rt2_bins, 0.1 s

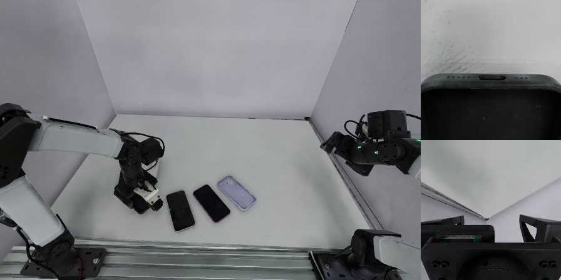R 272 -399 202, 70 4 -71, 36 84 40, 99. L 199 253 47, 1 8 -100, -81 58 4, 75. Camera -198 11 652, 76 0 -65, 1 -100 2

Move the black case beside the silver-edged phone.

0 128 128 128 128 128 128 0 122 130 125 128 128 123 126
